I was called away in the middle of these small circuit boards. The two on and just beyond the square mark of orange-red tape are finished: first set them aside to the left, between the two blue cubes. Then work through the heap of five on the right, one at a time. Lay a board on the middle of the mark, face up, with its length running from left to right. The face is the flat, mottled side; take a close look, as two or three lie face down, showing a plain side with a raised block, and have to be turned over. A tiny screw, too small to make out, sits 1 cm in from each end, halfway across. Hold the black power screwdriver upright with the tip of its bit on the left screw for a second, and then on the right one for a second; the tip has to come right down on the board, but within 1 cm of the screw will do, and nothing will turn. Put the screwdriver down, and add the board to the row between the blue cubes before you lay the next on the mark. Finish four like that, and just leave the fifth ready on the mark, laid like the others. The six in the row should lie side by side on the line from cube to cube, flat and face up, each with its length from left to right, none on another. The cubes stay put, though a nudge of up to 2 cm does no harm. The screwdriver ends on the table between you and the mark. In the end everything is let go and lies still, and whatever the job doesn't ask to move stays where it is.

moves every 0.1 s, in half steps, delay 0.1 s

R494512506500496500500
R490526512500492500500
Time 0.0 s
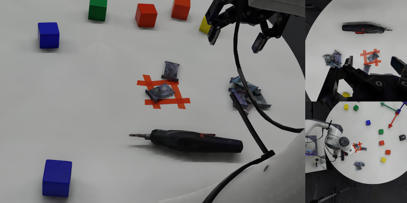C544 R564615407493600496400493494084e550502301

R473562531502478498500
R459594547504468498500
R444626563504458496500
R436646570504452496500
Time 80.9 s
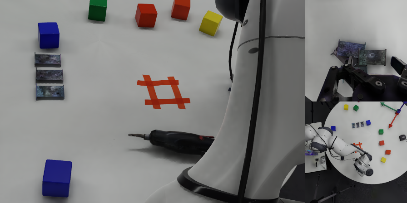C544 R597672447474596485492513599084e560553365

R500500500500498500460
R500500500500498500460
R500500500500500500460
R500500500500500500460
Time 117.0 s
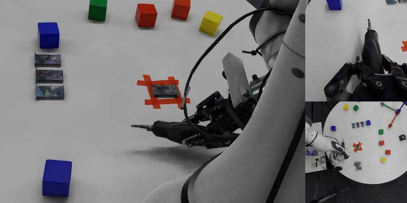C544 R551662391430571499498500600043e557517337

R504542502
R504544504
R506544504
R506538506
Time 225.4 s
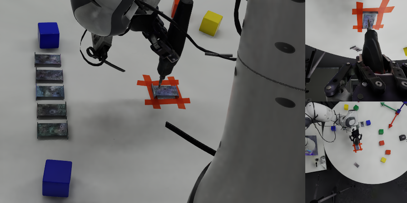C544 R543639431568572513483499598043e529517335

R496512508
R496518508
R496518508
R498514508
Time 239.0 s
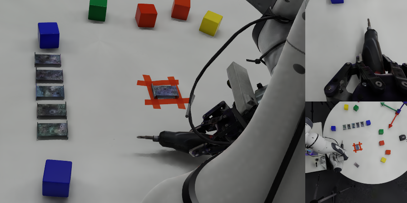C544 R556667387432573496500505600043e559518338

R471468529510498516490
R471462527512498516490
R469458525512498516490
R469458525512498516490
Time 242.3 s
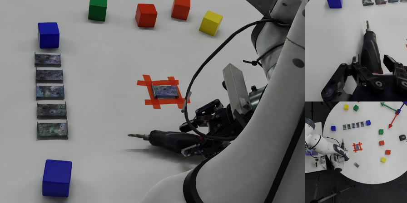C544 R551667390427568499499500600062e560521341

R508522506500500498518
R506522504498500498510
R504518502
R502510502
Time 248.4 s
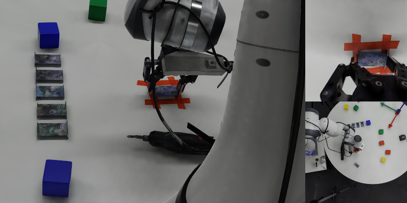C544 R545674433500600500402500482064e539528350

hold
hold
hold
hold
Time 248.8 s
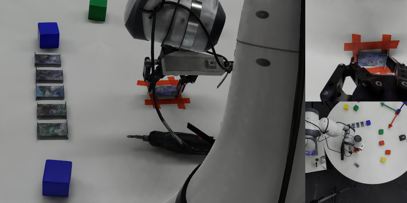C544 R545674433500600500401500483064e539527350

R500486500
R500472500
R496440496
R490410490
R467408461
R446416435
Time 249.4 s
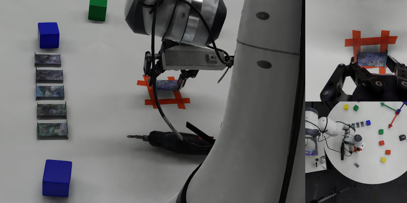C544 R544670435500600501401500484064e539526348

R417442396
R397464365
R386476351
R384480349
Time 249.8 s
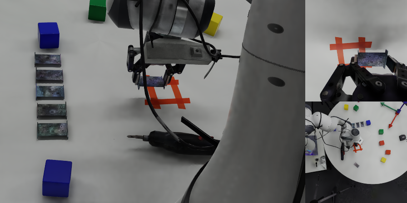C544 R531664425500600500401500484064e535519340

R384478351
R386476353
R388476355
R390476355502496500490
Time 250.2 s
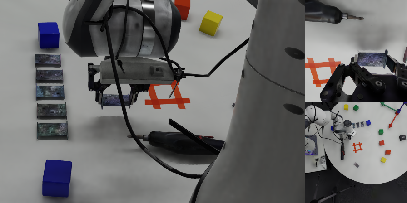C544 R509664404500600499401500484064e530514330

R394478359
R396480361
R415490382
R433500400
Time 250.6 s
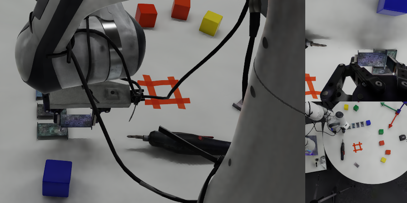C544 R490664386500600499401500483064e526511323

R466518433
R489532460
R505542478
R510550486
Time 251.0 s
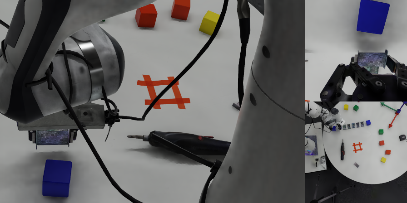C544 R485667379500600500401500483064e523511322

R508544488
R506534490
R502518492
R500504494
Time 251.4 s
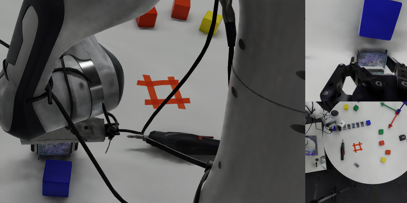C544 R486673378501600500401501483064e520514326

R498498496
R498496496
R498496496
R498496496
R498496496
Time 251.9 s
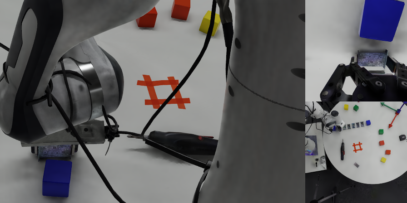C544 R486674378501600500401501483064e519515327

R500496498
R502496500
R504496500
R502496500
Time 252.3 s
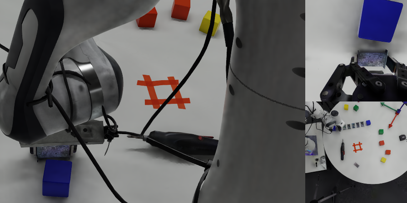C544 R486674378500600500402500482064e520515327

R502496498
R500496498
R500496498
R500496498500500500521
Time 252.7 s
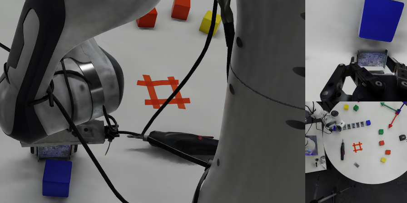C544 R486674378500600500402500482064e520515327

R502496498500500500521
R502496498498500500521
R502498496498500500515
R502498496498500500507
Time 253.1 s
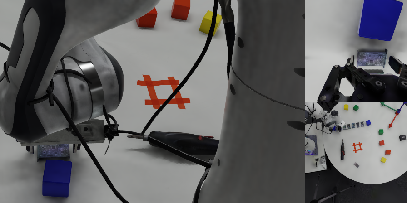C544 R485674378500600500402500482081e520514327

R504500494
R504500494
R504500494
R502500496
hold
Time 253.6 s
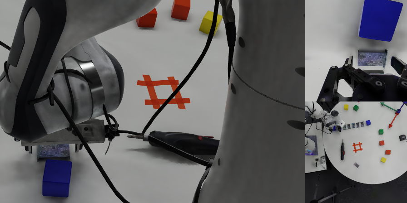C544 R486674378500600500402500483085e520514327

hold
hold
R500484500
R500470500
R506438504500502500500
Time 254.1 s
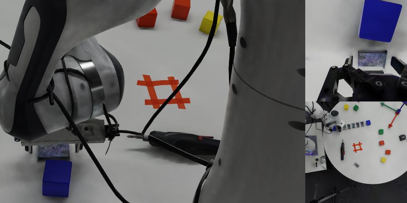C544 R486673377500600499402500483085e522513325

R512412506502506498500
R542416519506522494500
R571428532508540490500
R611456547512562482500
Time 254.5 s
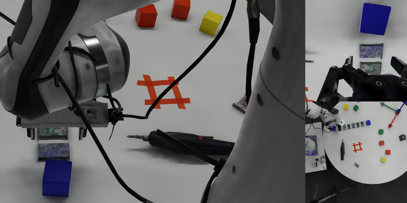C544 R488663379502600499401501488085e526509319

R637478558513578478500
R648494566515588474500
R652500572515594474500
R652500580517596472500
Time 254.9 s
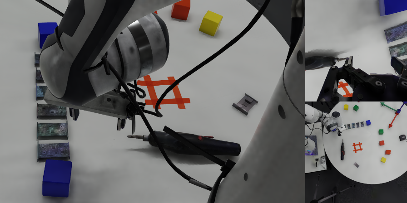C544 R509658387512599502404511527085e533507316

R652498588517596470500
R652502596517594468500
R653506600517594468500
R655510602517594466500
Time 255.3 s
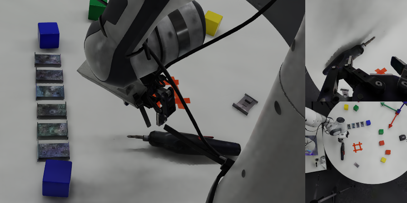C544 R532656396524597499431518570085e536508319

R659512604517594464500
R661514604515594464500
R659514606515594464500
R659514606515594464500
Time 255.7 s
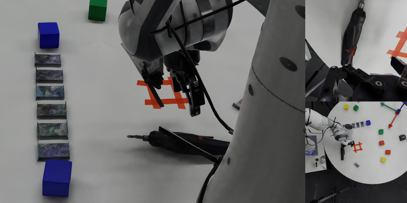C544 R556655407534593490476519595085e534512328

R659516608515594464500
R659516610513594462500
R661516610513594462500
R645520606511582464500
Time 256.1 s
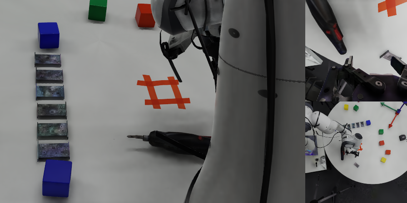C544 R579654417538590476528514595085e533521342

R628526597509570468500
R590540578507548474500
R556552563505530478500
R531552547502514482500
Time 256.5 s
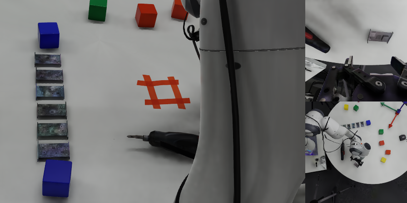C544 R597656426536587466560506580085e535533354

R513546536500506486500
R507530532500502488500
R505518530502502490500
R505510528502502492500
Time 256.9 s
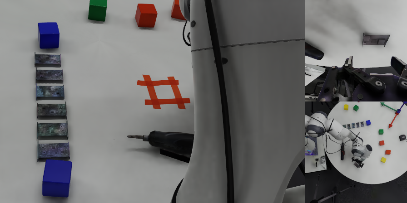C544 R599661428538586465563504577085e534539359

R505508526502500492500
R505508524502500492500
R505510522502500492500
R506510518500500494500
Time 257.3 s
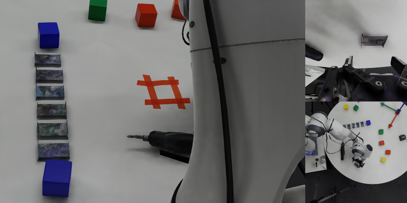C544 R599661429538586465564503577085e534540359

R506508514
R506504508
R504500504
R504496500
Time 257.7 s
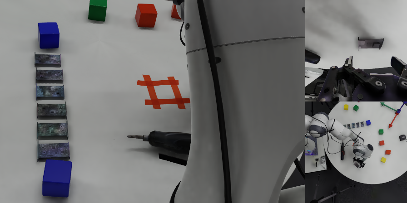C544 R599663431540585465564502577085e534543361

R502494498
R500494496
R498496496
R496498496
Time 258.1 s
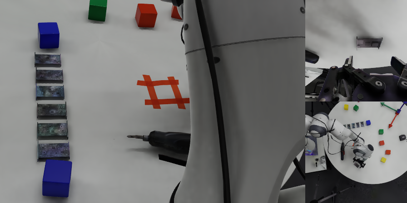C544 R600663432541584465564501577085e534543361

R494498496
R494498496
R496498496
R496498496
R498498496
R498498496
R498502496
R498504496
R498514496
R500524496498498500500
R500536496
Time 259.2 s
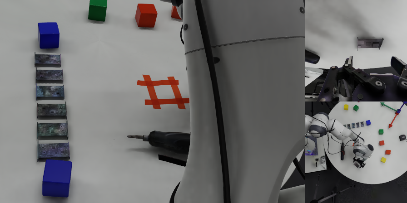C544 R600663431540584464564502577085e533543361

R500546500496496498500
R502554504
R502556506496496498500
R504548512
